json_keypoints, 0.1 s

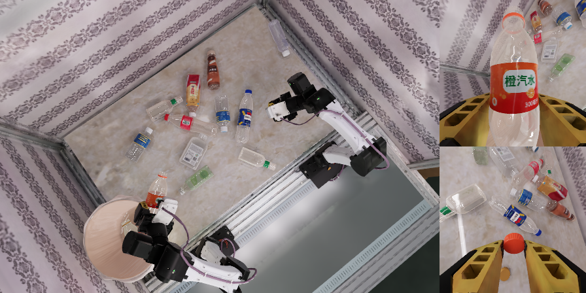R 283 -217 183, 34 52 -78, 94 -21 27, 29. L 248 336 379, 71 -21 -67, -65 -55 -52, 54. Camera 148 148 1368, 12 -9 -99, -61 -80 0
{"right": {"points": [241.3, -279.1, 277.2, 259.8, -211.8, 176.5, 305.6, -222.3, 189.8]}, "left": {"points": [162.3, 360.7, 459.4, 223.4, 315.5, 359.4, 271.9, 356.6, 398.2]}}

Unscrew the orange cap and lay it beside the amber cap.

{"right": {"points": [232.1, -294.8, 262.1, 259.5, -243.0, 156.9, 278.4, -247.8, 161.4]}, "left": {"points": [145.2, 378.8, 469.3, 220.5, 363.1, 375.7, 240.3, 382.9, 394.4]}}
